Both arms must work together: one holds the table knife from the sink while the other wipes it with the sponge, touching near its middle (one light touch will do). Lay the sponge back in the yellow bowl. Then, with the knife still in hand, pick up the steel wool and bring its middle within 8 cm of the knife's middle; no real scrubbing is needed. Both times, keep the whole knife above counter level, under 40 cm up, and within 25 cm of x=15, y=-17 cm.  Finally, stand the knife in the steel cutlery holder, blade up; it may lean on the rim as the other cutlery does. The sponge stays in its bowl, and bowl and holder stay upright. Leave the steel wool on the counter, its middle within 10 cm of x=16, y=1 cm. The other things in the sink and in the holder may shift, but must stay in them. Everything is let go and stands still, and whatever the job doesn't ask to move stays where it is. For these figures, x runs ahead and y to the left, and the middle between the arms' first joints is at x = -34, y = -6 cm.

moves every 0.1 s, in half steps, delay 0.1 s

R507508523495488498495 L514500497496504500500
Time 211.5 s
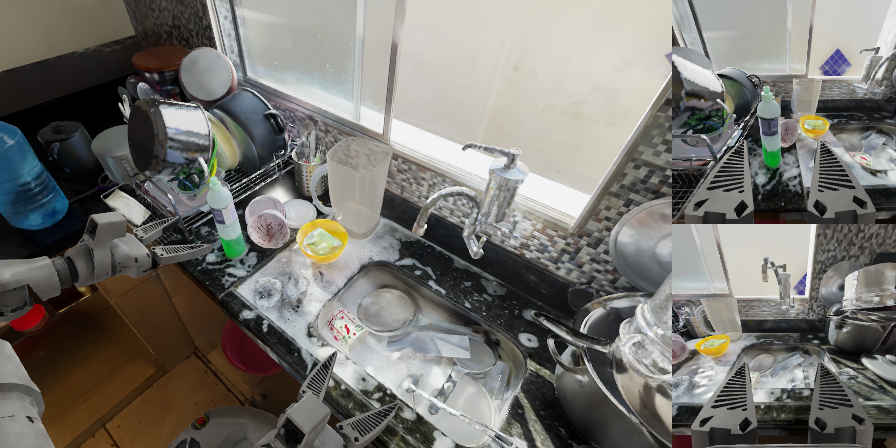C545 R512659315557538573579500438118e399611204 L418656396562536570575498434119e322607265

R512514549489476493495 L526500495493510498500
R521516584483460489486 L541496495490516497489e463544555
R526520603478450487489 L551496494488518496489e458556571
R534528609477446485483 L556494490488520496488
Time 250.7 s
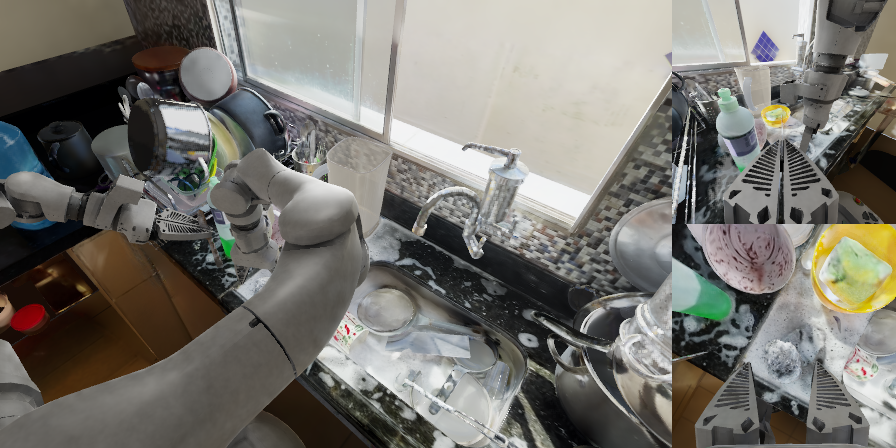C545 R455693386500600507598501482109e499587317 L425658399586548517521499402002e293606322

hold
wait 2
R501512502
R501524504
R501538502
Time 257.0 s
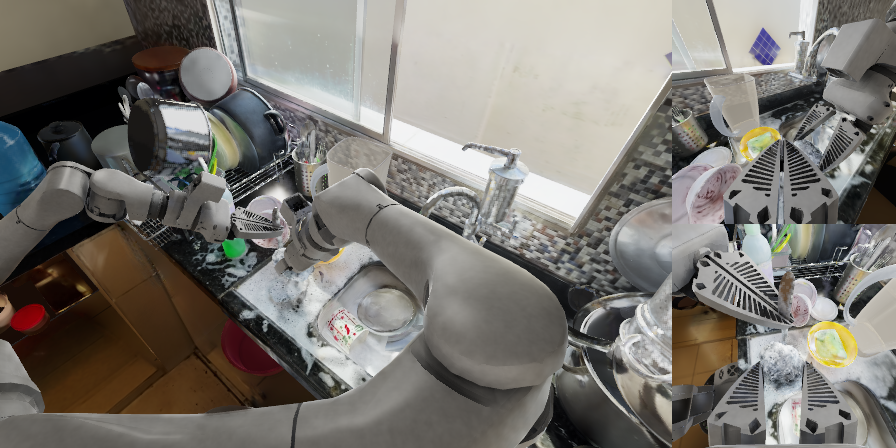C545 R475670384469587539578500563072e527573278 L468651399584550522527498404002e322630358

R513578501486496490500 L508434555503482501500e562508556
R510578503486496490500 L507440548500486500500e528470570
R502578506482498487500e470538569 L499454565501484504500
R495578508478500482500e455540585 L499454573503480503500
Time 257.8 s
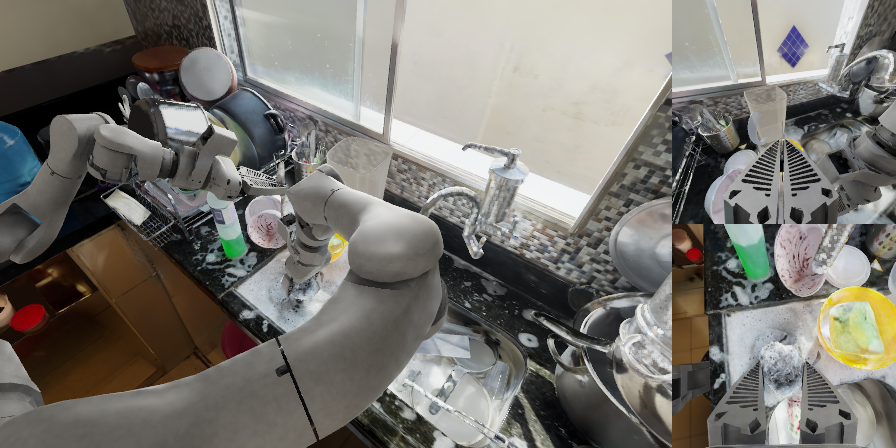C545 R476695388482596520577501564072e516582300 L470636418573555539549498413002e335619380

R499536496 L495470589498472505500e484374566
R499528498 L492470593498472505500
R502520499 L486470593500472504500
R504514500 L488466588501474504500e499354537
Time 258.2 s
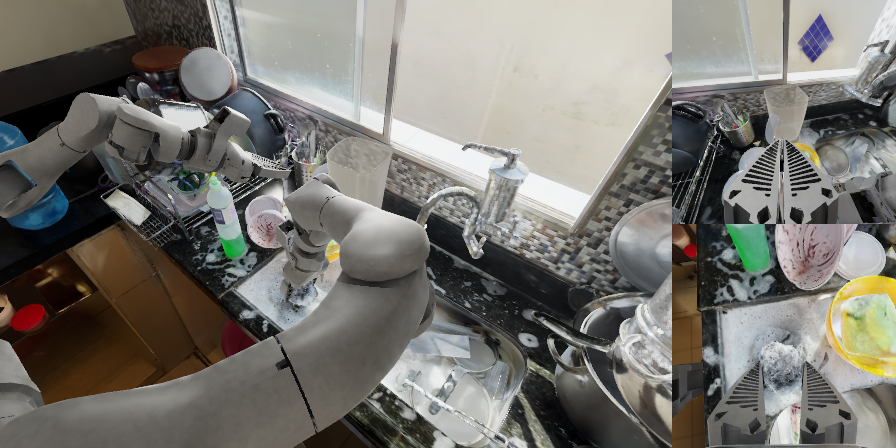C545 R475700387482596519577502564072e515585302 L470635431563561548562497422002e335598390

R505508502 L490462576503478501500e505378526
R505506502 L492448576504480499500
R504506500501500497534 L496456559501484497500
R504504500501500497534 L499456554503484497500
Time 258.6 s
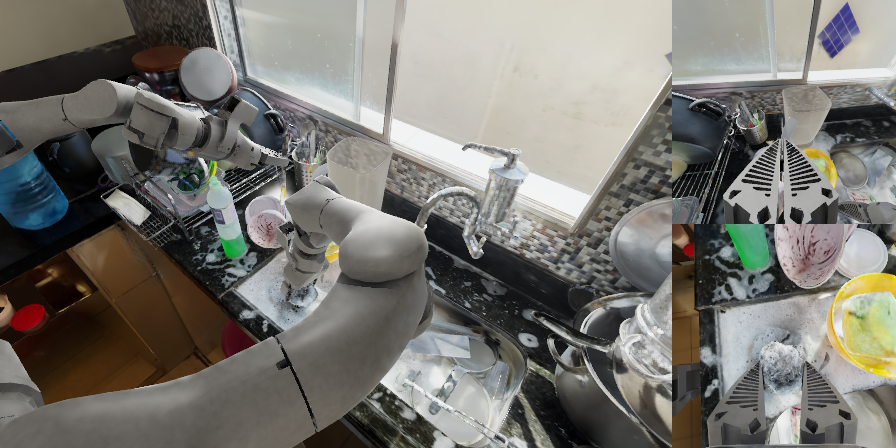C545 R475701387482596519577501564086e514586302 L468634441555563554571498429002e337578396

R501504497499500498520 L499464549502486499500e517428511
L501446553503486497500
L503444554505486496500
L502454551503484497500
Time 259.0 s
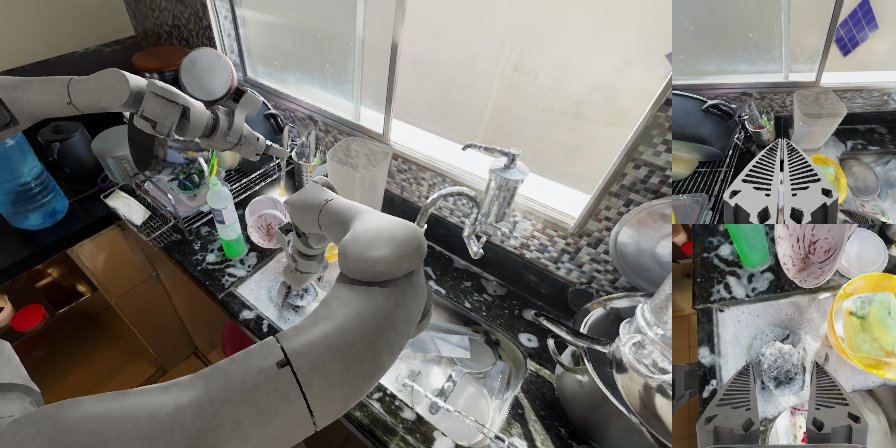C545 R476701387483597519577501564105e514586302 L467634448549566557576500435002e341566398

L507450548502486495500
L511440547504488494500
L505474524501492497500
L507472514
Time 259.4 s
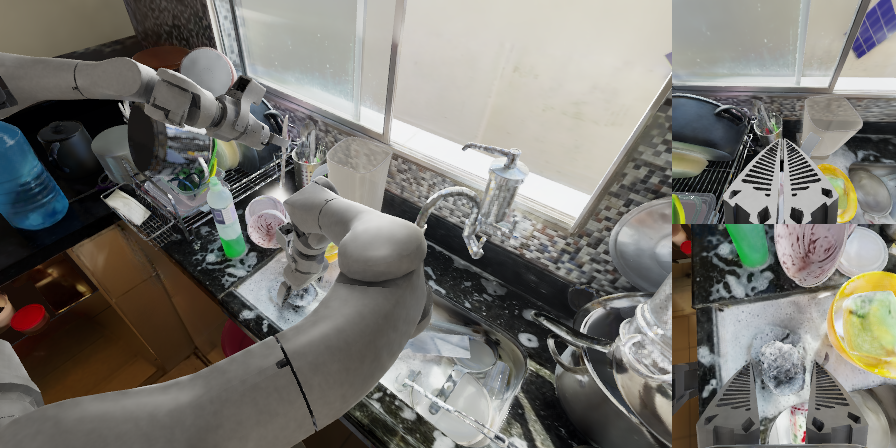C545 R476701387483597519577501564105e514586302 L468629454545565561581499441002e345558399

L503484507
L498498505
L497500503
L499500503
L499500503
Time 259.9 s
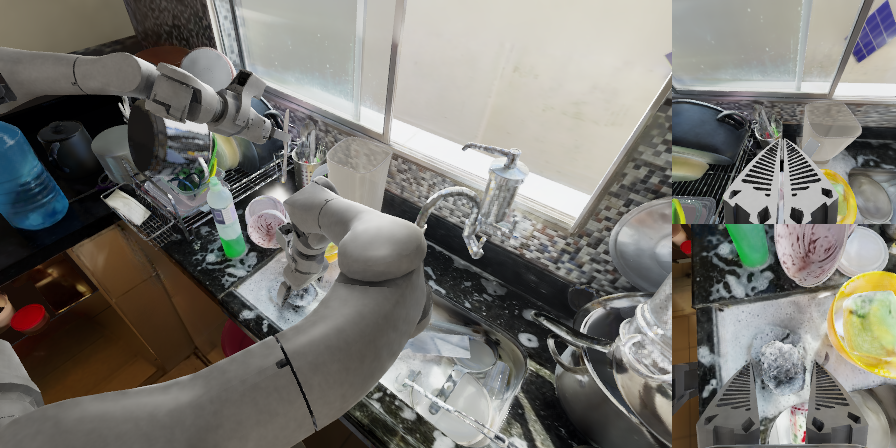C545 R476701387483597519577501564105e514586302 L468628455545564561581499441002e346556399

hold
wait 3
R501476502 L507500525500496500500
R503450501 L514500548500490500500
R506420493506500504500 L525500572500484500500
